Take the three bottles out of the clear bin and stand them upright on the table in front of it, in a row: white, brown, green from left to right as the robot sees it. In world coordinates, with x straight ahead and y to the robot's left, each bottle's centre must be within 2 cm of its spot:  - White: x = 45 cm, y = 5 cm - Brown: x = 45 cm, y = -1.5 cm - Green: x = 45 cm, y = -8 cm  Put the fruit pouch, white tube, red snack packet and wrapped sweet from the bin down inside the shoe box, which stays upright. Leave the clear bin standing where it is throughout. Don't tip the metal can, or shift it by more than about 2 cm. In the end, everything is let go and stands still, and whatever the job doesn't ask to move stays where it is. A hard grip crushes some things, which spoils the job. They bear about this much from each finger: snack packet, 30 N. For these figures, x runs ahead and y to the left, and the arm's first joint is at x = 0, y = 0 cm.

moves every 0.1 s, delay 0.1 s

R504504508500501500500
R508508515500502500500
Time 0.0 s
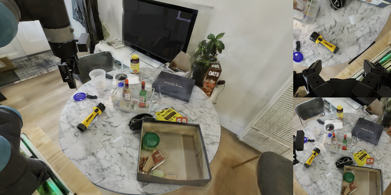C543 R436586361498600501517501402085

R516516532500505500500
R523523546500507500500
R532531562500510500500
R538537575500512500500
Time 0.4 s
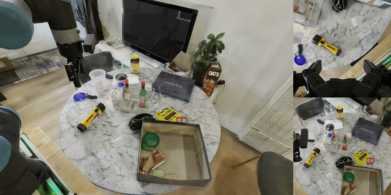C543 R440590369498600501513501401085

R542542584499513499500
R545545589499514499500
R546547592499515499500
R546548593499515499500
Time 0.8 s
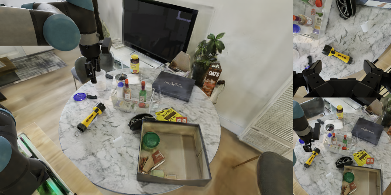C543 R451599389499600500502501400085

R546549593500515500500
R546549593500515500500
R546548592500515500500
R545548591499514500500
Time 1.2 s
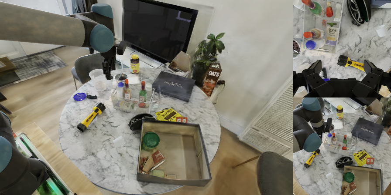C543 R463610411499600500489500401085

R540543582499513500500
R535538572499511499500
R528531557499509499500
R521524544500507499500
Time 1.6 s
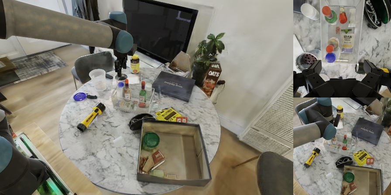C543 R473621431500600500478500402085

R515518531500505500500
R510513522500503500500
R506509513
R503506508
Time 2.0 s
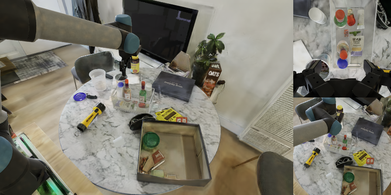C543 R477624437500600500475500403085

R500504504
R499503502
R499502501
R499502501
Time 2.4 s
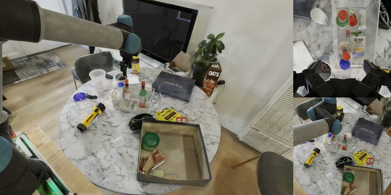C543 R477624438500600500475500403085

R499502501
hold
hold
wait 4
R499508498500500500470
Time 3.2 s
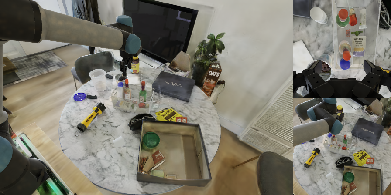C543 R477625438500600500475500403085

R497516496500500500470
R495531493500500500470
R493543491
R494547492500500501483
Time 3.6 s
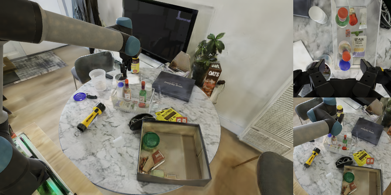C543 R476629438500600500475500403058

R495547493
R497539495
R499532496
R500523497
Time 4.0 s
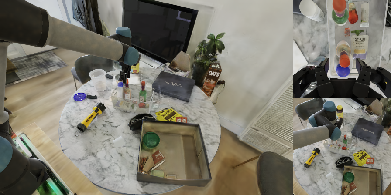C543 R475639437500600500475500403055

R500517497
R500512497
R500508497
R501505497499500500460
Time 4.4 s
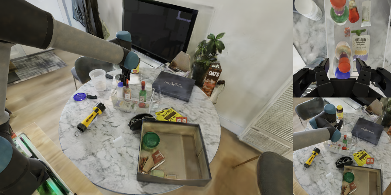C543 R475643437500600500475500403055

R501503498499500500460
R501503498499500500460
R501502498
R500501498500500500460
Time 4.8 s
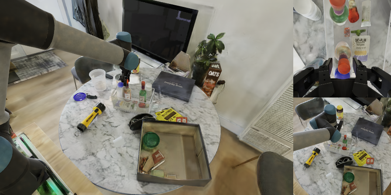C543 R475643436500600500475500403028

R500500499500500500472
R500500499500500500478
R500500499500500500478
R500500499500500500478
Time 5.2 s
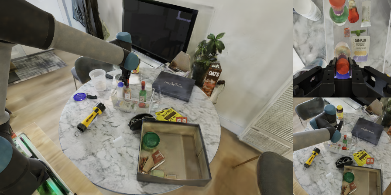C543 R475643436500600500475500403022

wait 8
R500492498
R499484498
R499467497
R500451498
R501430499
R501415499
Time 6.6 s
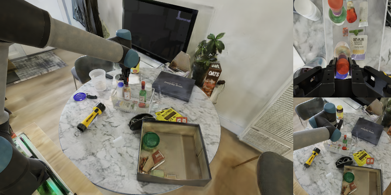C543 R474634435499600499475499403022

R501412499
R501414499
R501428500
R501441500
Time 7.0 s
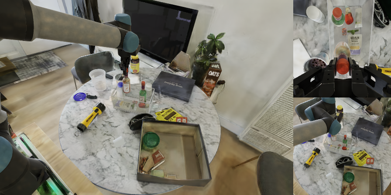C543 R475618435499600499475499403022

R500455500
R500466500
R500476500
R501483500
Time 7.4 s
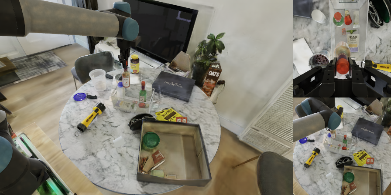C543 R474609435499600499475499403022

R501488501
R501491501
R501493501
R500495500
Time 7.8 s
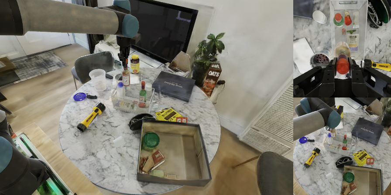C543 R475607435499600499475499403022

R500497500
hold
hold
R500502500
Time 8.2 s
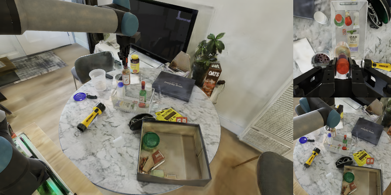C543 R475605435500600500475500403022

R500502500
R500502500
R500502500
R500502500
R500502500
R500502500
R497500492
R495497483
R488493463
R483488447
R477488427
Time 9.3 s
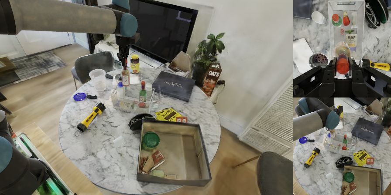C543 R473605430500600499475499403022

R472490412
R469493401
R467496395
R467513399
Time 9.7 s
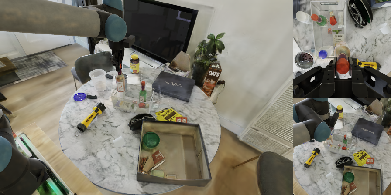C543 R467603408500600499475499403022

R468530404
R475557427
R482578449
R489589470
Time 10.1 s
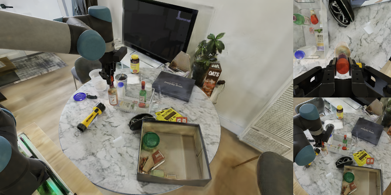C543 R460612387500600500475500403022

R493593483
R496583491
R497571495
R498554497
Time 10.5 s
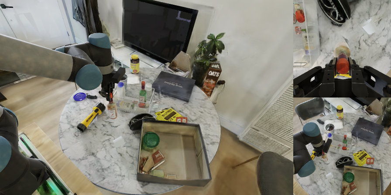C543 R459634384500600500475500403022

R498540499
R499528499
R499519499
R499513500
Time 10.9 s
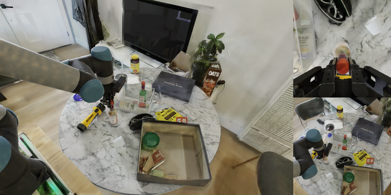C543 R459642383500600500475500403022

R499510500
R499507500
R499505500
R499503500500500500528
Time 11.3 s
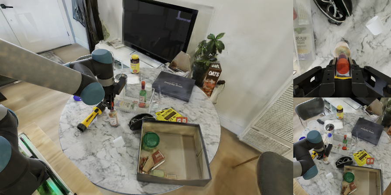C543 R459644383500600500475500403022

R499502500500500500528
R499501500500500500528
R499500500500500500528
R499500500500500500523
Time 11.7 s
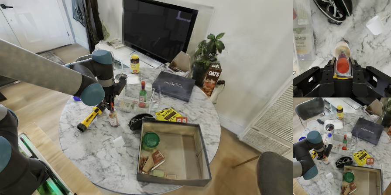C543 R459644383500600500475500403043

R499500500500500500507
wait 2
R500490500
R500481500
R501463502
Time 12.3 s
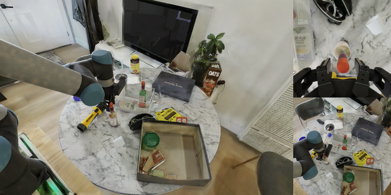C543 R458644383500600500475500403050

R502447504
R504444528
R506445550
R508459574
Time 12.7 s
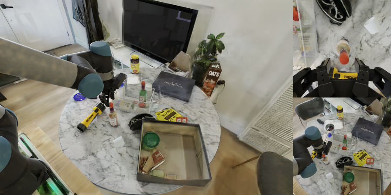C543 R459633386500600500475500403050

R509472591
R510484602
R511492608
R510500608
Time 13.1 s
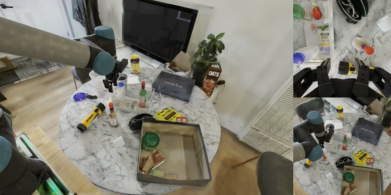C543 R461626408500600500475500403050

R510506607
R508519589
R506530571
R504534547
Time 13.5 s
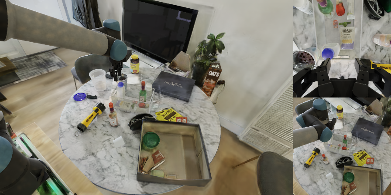C543 R464629433500600500475500403050

R503535529
R502528516
R502522509
R502514505
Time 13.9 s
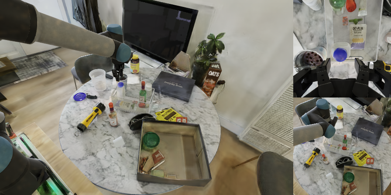C543 R464636438500600500475500403050

R501508503
R501505501
R500503501
R500502500
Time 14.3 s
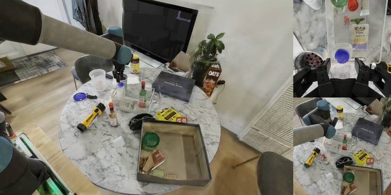C543 R464638439500600500475500403050

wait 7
R501508500
R501517501
R501525501
R501531501
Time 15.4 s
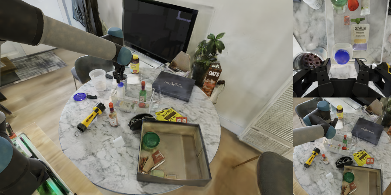C543 R464641439500600500475500403050

R500529500
R500525500
R500519500
R500514500
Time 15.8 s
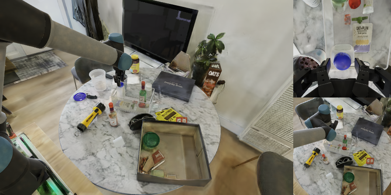C543 R464647439500600500475500403050

R500509500
R500505500
R500503500500499500460
R500501500500499500460
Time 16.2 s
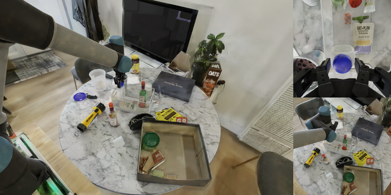C543 R464649439500600500475500403050

R500500500500499500460
hold
R500500500500500500463
R500500500500500500464
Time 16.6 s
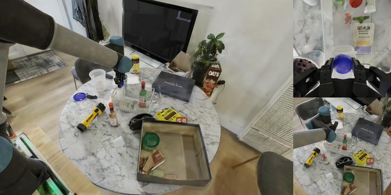C543 R464650439500600500475500403036

R500500500500500500464
R500500500500500500464
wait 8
R502491499
R503481497
R504460497
R506439497
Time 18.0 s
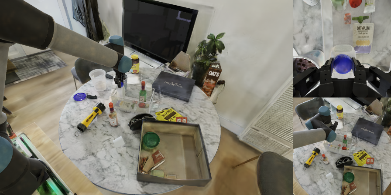C543 R464648439500600499476499403036

R507422497
R507411497
R507418498
R506428498
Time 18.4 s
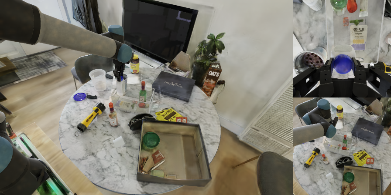C543 R465629438500600499476499403036

R505445498
R505459499
R504472499
R504482499
